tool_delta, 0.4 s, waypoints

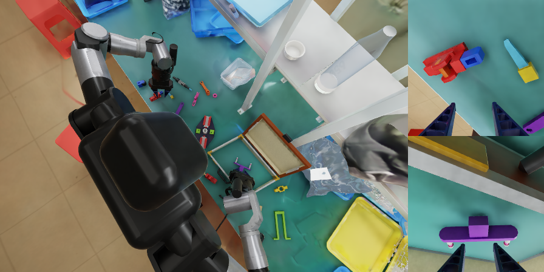R 189 999 49, 17 91 39, -91 0 41, 30. L -242 984 463, -20 96 -21, 98 21 3, 39. Camera 1044, 0 97 23, 100 0 0

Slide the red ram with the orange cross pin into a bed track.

R500500500500500500499 L509484496499506554501
